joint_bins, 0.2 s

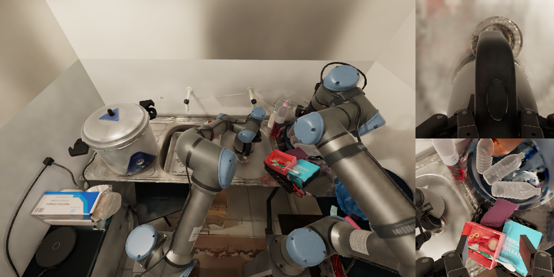R joints -69 -66 -102 -85 71 48, 429 -372 415, 37 -21 -91, -50 -86 0, 58. L joints -121 -135 -71 -53 96 -211, 636 -195 48, 21 0 -98, 0 100 0, 38. Camera -129 42 951, 65 3 -76, 3 -100 -1

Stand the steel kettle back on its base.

128 128 128 128 128 128 170 128 128 128 128 128 128 1
